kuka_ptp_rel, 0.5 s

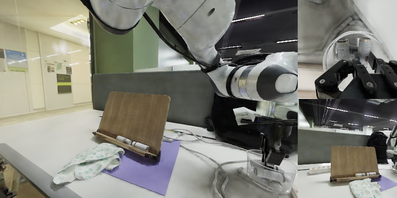R joints -34 64 -11 -64 15 129 47, 582 -509 43, 4 -1 -100, 100 -9 4, 27. Camera 84 -326 303, 89 45 -13, 45 -89 2

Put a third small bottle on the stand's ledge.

PTP_REL {A1 0.23, A2 0.01, A3 -0.29, A4 -0.11, A5 0.16, A6 0.09, A7 0.07}
GRIP(0.0)
